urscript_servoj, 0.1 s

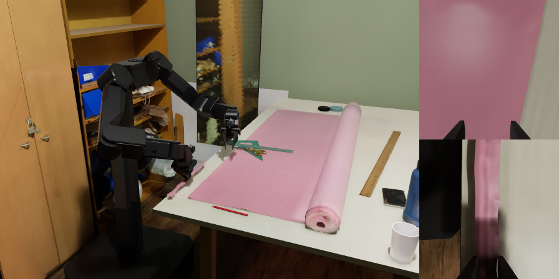R joints -39 51 63 -92 -45 49 46, 348 -201 34, 0 42 -91, 100 -5 -2, 14. L joints 41 -27 -46 79 50 -44 -56, 463 60 99, 13 -64 -76, -98 -22 1, 33. Camera 996 -1663 796, -33 88 -34, 94 35 0
servoj([-0.6811, 0.8841, 1.0998, -1.6001, -0.7921, 0.8488, 0.8028]) # right
rq_move(219) # right
servoj([0.7170, -0.4713, -0.8111, 1.3781, 0.8794, -0.7676, -0.9723]) # left
rq_move(172) # left

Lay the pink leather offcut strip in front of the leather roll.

servoj([-0.6892, 0.8870, 1.0879, -1.5958, -0.7914, 0.8426, 0.8054]) # right
rq_move(233) # right
servoj([0.7395, -0.4552, -0.8248, 1.3546, 0.8775, -0.7998, -0.9724]) # left
rq_move(173) # left
